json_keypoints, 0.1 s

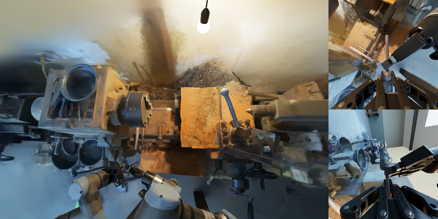R 417 173 123, 48 88 -4, 10 -1 100, 11. L 403 201 133, 8 -18 -98, -92 -40 0, 25. Camera 506 -167 1050, 24 11 -97, -7 -99 -13
{"right": {"points": [359.1, 68.0, 127.6, 415.5, 173.2, 107.7, 418.6, 172.8, 139.0]}, "left": {"points": [393.0, 222.8, 250.7, 382.5, 192.2, 133.0, 423.5, 210.0, 133.2]}}

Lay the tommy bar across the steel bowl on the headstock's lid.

{"right": {"points": [360.0, 67.9, 126.7, 415.9, 173.1, 99.8, 420.3, 172.5, 145.1]}, "left": {"points": [392.6, 222.8, 250.2, 393.1, 197.1, 132.6, 411.7, 205.2, 132.6]}}
